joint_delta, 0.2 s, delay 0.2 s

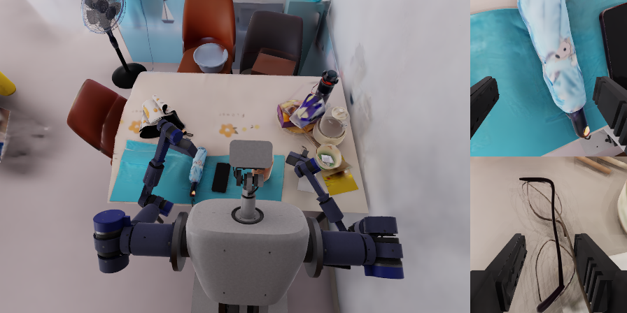R joints -39 74 60 -110 -17 84 53, 549 -316 41, 66 -28 -70, -39 -92 0, 30. L joints 6 92 -67 -96 -26 125 -14, 475 289 161, 10 -17 -98, -40 -91 12, 61. Camera -138 28 1286, 48 2 -88, 4 -100 0

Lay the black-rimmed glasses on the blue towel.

R585504514471600545387495 L500500500500500500500499
